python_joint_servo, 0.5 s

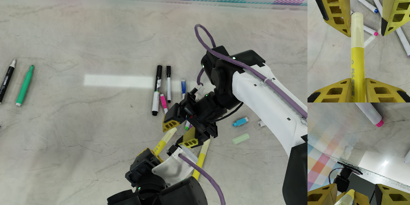R joints 22 131 102 -73 -51 39, 323 -39 79, -41 68 -61, -51 -73 -46, 41. L joints -64 100 62 -27 -40 -9, 264 7 98, 72 -1 -70, -50 -70 -50, 14. Camera 149 3 755, 35 1 -94, 4 -100 0
right.servo_j([0.384, 2.292, 1.784, -1.274, -0.890, 0.672])
right.gripper.move(0.041)
left.servo_j([-1.122, 1.749, 1.087, -0.465, -0.703, -0.158])
left.gripper.move(0.014)

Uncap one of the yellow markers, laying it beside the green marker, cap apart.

right.servo_j([0.386, 2.266, 1.784, -1.267, -0.906, 0.684])
right.gripper.move(0.042)
left.servo_j([-1.122, 1.749, 1.087, -0.463, -0.703, -0.154])
left.gripper.move(0.000)
